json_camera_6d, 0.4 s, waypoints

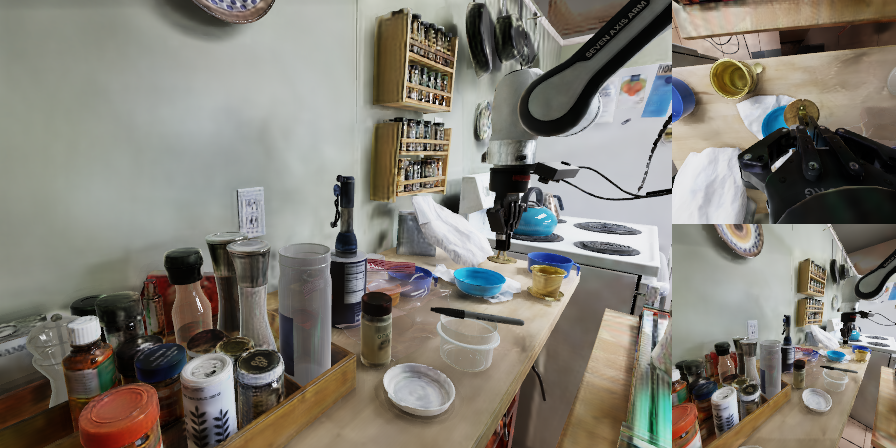R 363 44 718, 1 98 19, -76 13 -64, 11. Camera 330, 0 -98 -21
{"arm": {"position": [0.363, 0.044, 0.718], "rotation": [0.652, 0.140, -0.745, -0.758, 0.128, -0.640], "gripper": 0.011}}

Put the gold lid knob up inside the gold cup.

{"arm": {"position": [0.490, 0.037, 0.761], "rotation": [0.671, 0.133, -0.729, -0.741, 0.117, -0.661], "gripper": 0.000}}
